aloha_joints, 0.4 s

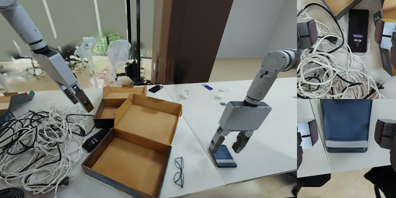R joints 47 71 -65 -78 147 68 21, 454 -418 57, 1 0 -100, -4 -100 0, 101. L joints -38 62 6 -76 -117 94 -15, 584 298 229, 22 -16 -96, -60 -80 -1, 102. Torso joints 97. Base. Camera 54 -5 609, 84 -4 -54, -2 -100 3
[-0.668, 1.084, 0.103, -1.325, -2.035, 1.641, -0.267, 1.00, 0.816, 1.244, -1.130, -1.358, 2.568, 1.193, 0.362, 1.00, 0.097, 0.000, 0.000, 0.000]

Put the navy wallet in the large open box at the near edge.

[-0.668, 1.084, 0.103, -1.325, -2.035, 1.641, -0.267, 1.00, 0.759, 1.229, -1.119, -1.385, 2.517, 1.130, 0.395, 1.00, 0.097, 0.000, 0.000, 0.001]
